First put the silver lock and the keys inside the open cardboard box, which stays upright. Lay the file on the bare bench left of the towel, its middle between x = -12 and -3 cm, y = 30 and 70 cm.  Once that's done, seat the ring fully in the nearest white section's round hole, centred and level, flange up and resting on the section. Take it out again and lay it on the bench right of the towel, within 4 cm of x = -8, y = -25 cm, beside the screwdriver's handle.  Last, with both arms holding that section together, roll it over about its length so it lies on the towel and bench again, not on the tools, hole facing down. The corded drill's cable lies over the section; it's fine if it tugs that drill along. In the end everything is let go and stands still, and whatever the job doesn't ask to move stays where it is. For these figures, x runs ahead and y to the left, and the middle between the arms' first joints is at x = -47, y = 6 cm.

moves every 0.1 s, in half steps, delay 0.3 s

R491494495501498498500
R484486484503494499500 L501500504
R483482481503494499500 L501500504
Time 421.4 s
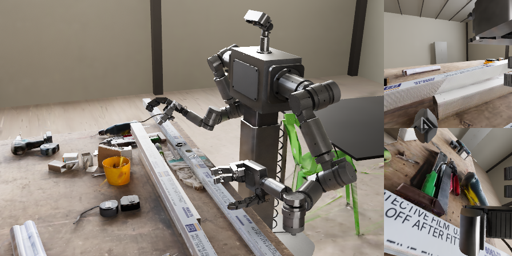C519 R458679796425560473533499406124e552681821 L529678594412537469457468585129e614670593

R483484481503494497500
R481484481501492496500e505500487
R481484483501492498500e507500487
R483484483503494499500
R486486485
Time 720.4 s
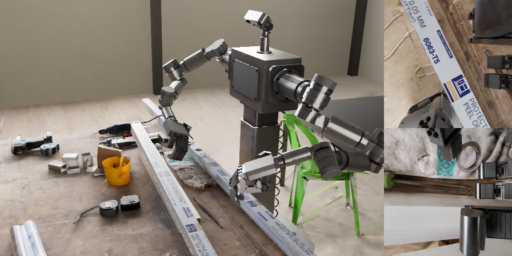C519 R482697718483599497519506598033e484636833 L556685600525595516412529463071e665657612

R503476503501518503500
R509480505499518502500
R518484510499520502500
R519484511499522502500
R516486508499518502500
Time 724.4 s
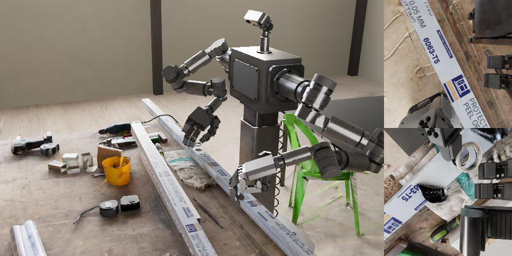C519 R506688732486598511584506554033e483637812 L556685600525595516412529463071e665657612

hold
hold
hold
hold
R500504500
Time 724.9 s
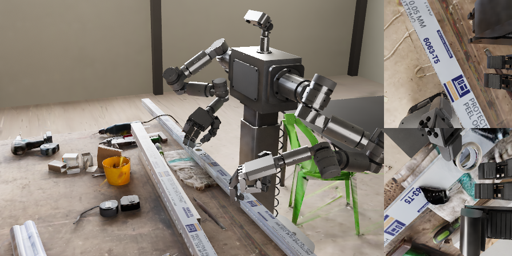C519 R507688732486598512585506552033e484639810 L556685600525595516412529463071e665657612

R500506500
R500506500
R500506500
R500506500
R500506500
hold
R500502500
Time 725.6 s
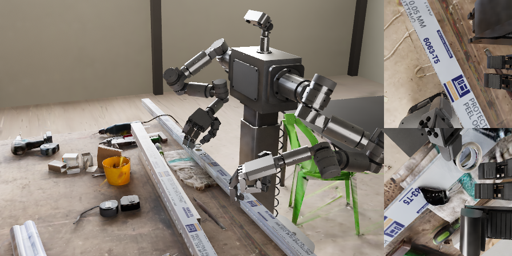C519 R507690732486598512585506552033e484639810 L556685600525595516412529463071e665657612

R500504500
R500506500
R500506500
R500504500
R500504500
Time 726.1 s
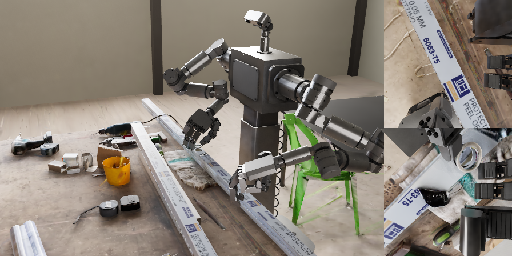C519 R507691732486598512585506552033e484640810 L556685600525595516412529463071e665657612

R500504500
R500504500
hold
hold
hold
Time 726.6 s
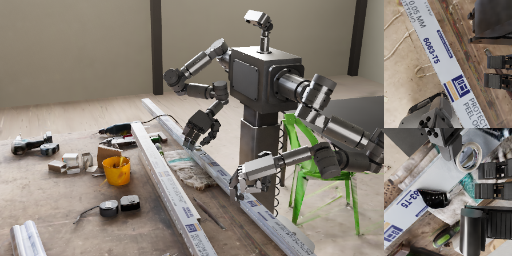C519 R507692732486598512585506552033e485640810 L556685600525595516412529463071e665657612

hold
R502502501
R502504501
R502504501
R502504501
R502504501
R500504500
R500504500
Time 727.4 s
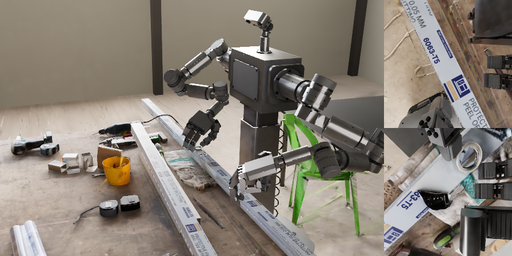C519 R507693732486598512585506552033e485641811 L556685600525595516412529463071e665657612

hold
hold
hold
hold
R502502501
